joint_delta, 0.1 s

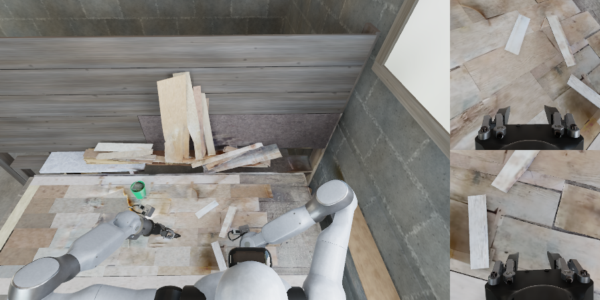R joints 47 69 -99 130 162 6 52, 284 -34 46, 19 5 -98, 29 -96 0, 49. L joints -104 -15 164 -111 -88 31 26, 373 297 91, 20 -50 -84, -54 -77 33, 59. Camera -97 48 1228, 67 0 -74, 0 -100 0

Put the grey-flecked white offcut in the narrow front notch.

R446537561484501515544501 L521478497502482475501501
